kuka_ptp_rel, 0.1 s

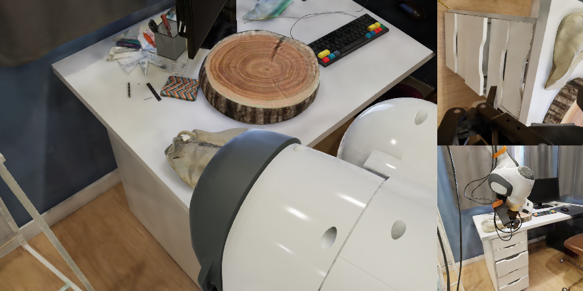R joints 16 4 -16 -144 67 134 -49, 471 115 151, 15 64 -75, 4 76 65, 88. Camera -54 -10 950, 52 38 -77, 59 -81 0

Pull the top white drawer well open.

PTP_REL {A1 -0.44, A2 2.93, A3 0.09, A4 1.50, A5 2.82, A6 -1.75, A7 -2.31}
